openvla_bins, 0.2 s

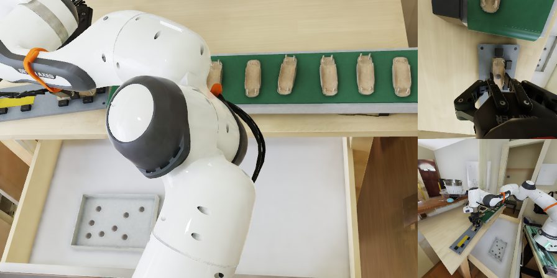R -316 -117 1093, 17 49 85, 3 86 -50, 32. Camera 848, -17 -49 -85

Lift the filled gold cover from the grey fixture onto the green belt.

126 124 122 128 128 128 43
